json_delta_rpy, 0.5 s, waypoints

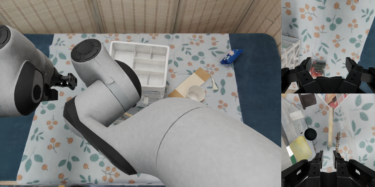R 467 76 170, -3 -7 -100, -91 41 0, 22. L 515 258 230, 14 0 -99, -7 100 -1, 72. Camera 223 -18 858, 39 1 -92, -1 -100 -1

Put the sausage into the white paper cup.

{"right": {"position": {"x": 5.6, "y": -0.9, "z": -2.1}, "rotation": {"roll": -0.9, "pitch": -5.1, "yaw": -1.4}}, "left": {"position": {"x": 0.0, "y": 0.0, "z": 0.1}}}
